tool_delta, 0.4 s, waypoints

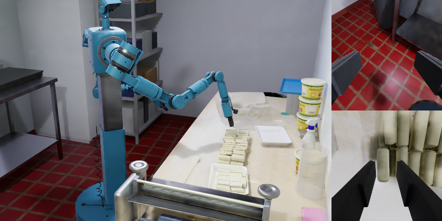R 392 790 1936, 29 96 -6, -17 -1 -99, 27. L -8 947 2659, 67 69 26, 34 1 -94, 72. Base. Head -46 49. Camera 876, 0 34 94, 100 0 0

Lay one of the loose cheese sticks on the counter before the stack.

R510595476496494534537 L500500500500500500500 B500500503 E501500
